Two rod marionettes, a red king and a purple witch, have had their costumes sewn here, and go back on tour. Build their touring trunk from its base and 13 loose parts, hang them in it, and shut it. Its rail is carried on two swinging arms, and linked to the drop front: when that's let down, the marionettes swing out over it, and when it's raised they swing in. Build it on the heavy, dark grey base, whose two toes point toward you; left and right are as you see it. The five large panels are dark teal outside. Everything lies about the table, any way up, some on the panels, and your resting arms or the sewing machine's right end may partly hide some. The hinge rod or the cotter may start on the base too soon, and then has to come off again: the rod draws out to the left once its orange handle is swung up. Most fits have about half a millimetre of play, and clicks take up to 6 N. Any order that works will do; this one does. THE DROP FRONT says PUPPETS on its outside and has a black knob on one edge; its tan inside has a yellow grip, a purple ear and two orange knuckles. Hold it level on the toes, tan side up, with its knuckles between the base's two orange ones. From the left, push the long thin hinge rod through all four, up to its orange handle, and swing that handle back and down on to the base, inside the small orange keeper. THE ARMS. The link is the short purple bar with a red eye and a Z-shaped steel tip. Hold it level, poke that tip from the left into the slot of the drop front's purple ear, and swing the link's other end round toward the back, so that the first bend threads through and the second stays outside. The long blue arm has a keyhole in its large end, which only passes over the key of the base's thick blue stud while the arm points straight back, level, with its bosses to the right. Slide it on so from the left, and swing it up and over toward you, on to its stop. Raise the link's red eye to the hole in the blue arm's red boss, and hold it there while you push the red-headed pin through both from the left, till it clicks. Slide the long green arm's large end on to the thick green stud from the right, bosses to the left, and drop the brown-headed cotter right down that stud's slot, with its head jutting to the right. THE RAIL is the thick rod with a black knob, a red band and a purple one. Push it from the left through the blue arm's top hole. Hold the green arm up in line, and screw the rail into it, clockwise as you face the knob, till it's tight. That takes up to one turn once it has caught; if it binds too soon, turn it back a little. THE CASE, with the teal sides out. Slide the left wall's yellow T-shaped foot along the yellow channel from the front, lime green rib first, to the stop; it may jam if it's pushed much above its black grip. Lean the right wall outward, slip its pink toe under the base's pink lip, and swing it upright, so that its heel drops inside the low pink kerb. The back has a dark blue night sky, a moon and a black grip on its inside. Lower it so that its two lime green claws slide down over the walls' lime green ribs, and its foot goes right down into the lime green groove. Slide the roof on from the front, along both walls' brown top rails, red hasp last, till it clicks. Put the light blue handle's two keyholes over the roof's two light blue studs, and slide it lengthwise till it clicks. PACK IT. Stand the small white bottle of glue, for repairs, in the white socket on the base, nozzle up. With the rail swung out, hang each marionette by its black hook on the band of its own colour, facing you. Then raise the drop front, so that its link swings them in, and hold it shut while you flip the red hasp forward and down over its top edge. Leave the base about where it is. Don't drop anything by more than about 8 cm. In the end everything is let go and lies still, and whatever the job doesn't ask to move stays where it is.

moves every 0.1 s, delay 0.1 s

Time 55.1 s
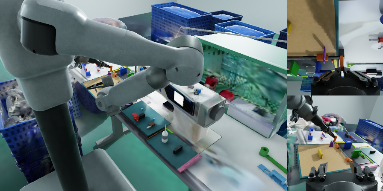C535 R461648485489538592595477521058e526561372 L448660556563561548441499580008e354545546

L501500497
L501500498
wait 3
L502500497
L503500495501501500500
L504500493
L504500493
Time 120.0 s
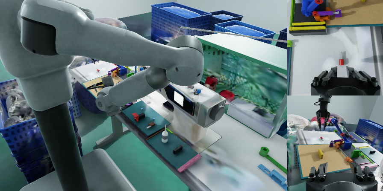C535 R462648485489538592595477521058e526561372 L422664576515596478418500443026e346552543

L498502500
L498502499
L498502499
L498502499
L499502499
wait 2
L502510496
L503518493499500501500
L502520492
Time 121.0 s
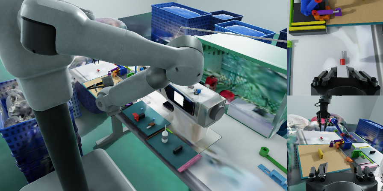C535 R462648485489538592595477521058e526561372 L422665576515597479417501444026e347552543

L501512496
L501510498
L502510498
L502511497
L501508497
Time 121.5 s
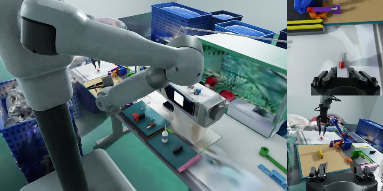C535 R462648485489538592595477521058e526561372 L423672574514597478417499444026e350555544

L501507498
L501506498
L501506498
L501506498
L502506498
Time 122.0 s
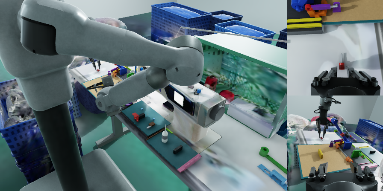C535 R462648485489538592595477521058e526561372 L423675574514597478417499444026e351556544

L502504498
L501502498
hold
hold
L500500499500499500494
L500500499500499500494
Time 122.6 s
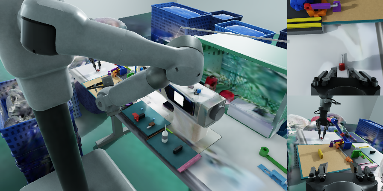C535 R462648485489538592595477521058e526561372 L424676573514597478417499444025e352556544

L500500499500500500488
L500500500500500500488
L500500500500500500490
L500500500500500500492
L500500500500500500495
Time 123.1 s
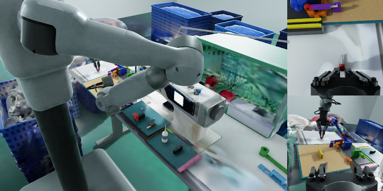C535 R462648485489538592595477521058e526561372 L424677573514597478417499444013e352556544

L500500500500500500495
L500500500500500500504
hold
hold
hold
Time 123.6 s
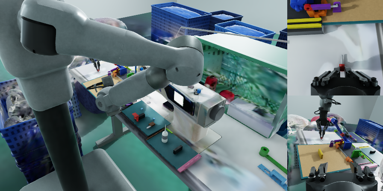C535 R462648485489538592595477521058e526561372 L424677573514597478417499444013e352556544

L500493500
L500485500
L501480501
L503478502
L514483498502500498500
L525489495503499496500
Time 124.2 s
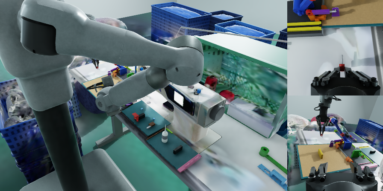C535 R462648485489538592595477521058e526561372 L423670573514597478418499443013e349554544

L531492491503500495500
L530492492502500496500
L528491493502500496500
L527492494503500495500
L524493494503500495500e501505499
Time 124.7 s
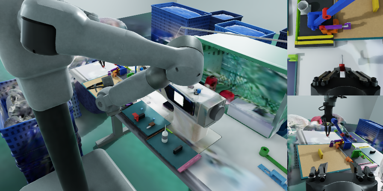C535 R462648485489538592595477521058e526561372 L435667569520596483419506442013e350554544

L523493493503500496500e501506499
L521495493502500496500
L520495493502501496500
L517496495502500497500
L516496495502500497500
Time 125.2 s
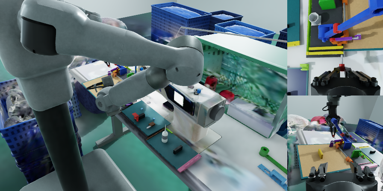C535 R462648485489538592595477521058e526561372 L445664567526596487420514442013e351555544

L511497496
L508498497502500498500
L509498497502500498500
L508497496501500498500
L507497499501500498500
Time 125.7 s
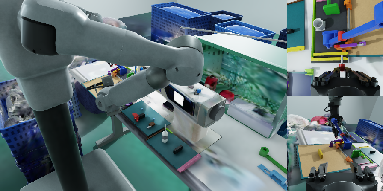C535 R462648485489538592595477521058e526561372 L449663565530595490421519442013e351556544

L507498499502500498500
L506498499502500498500
L505498498502500497500
L505498499502499496500
L503499499
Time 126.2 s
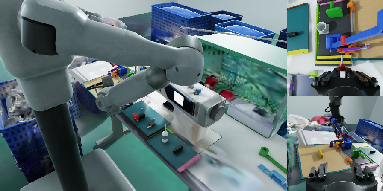C535 R462648485489538592595477521058e526561372 L452663565534594493422524442013e350556544

L501499499
L501498501
L501498501
L501499501
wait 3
L502499499
L503498498501500501500
L504498497
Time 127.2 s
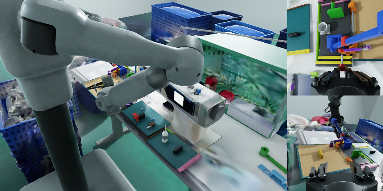C535 R462648485489538592595477521058e526561372 L452663565535594494423525442013e350556543

L504498497
L503499498
L502499499
L502499499
L502499499
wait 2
